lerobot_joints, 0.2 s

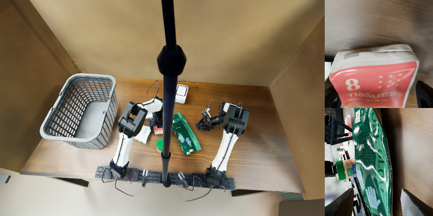R joints -16 140 93 -91 -52 -54, 325 -202 52, -22 89 -41, 9 -40 -91, 54. L joints -28 124 86 -64 9 -41, 291 59 22, -25 -5 -97, 20 -98 0, 73. Camera -147 15 979, 54 3 -84, 8 -100 1
{"right_j1.pos": -15.6, "right_j2.pos": 139.8, "right_j3.pos": 92.6, "right_j4.pos": -90.6, "right_j5.pos": -52.0, "right_j6.pos": -53.5, "right_grip.pos": 53, "left_j1.pos": -28.3, "left_j2.pos": 124.0, "left_j3.pos": 85.7, "left_j4.pos": -64.1, "left_j5.pos": 8.9, "left_j6.pos": -40.5, "left_grip.pos": 72}

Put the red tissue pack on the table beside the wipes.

{"right_j1.pos": -14.9, "right_j2.pos": 140.8, "right_j3.pos": 93.3, "right_j4.pos": -91.1, "right_j5.pos": -51.9, "right_j6.pos": -54.4, "right_grip.pos": 52, "left_j1.pos": -29.0, "left_j2.pos": 124.3, "left_j3.pos": 85.7, "left_j4.pos": -64.2, "left_j5.pos": 8.8, "left_j6.pos": -40.7, "left_grip.pos": 72}
